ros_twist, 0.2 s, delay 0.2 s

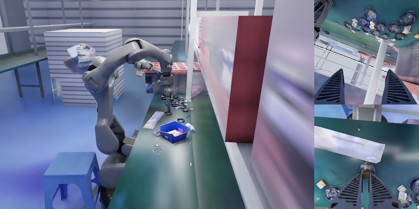R 424 17 36, 9 0 -100, -6 100 0, 18. L 376 273 225, 93 -1 -37, -12 94 -33, 119. Camera 494 -1488 625, -9 93 -34, 99 10 0

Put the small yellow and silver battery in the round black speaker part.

right_twist: {linear: {x: 0.000, y: 0.002, z: 0.001}, angular: {x: 0.00, y: -0.01, z: 0.00}}
right_gripper: {position: 0.014}
left_twist: {linear: {x: 0.000, y: 0.000, z: 0.000}, angular: {x: 0.00, y: 0.00, z: 0.00}}
left_gripper: {position: 0.119}
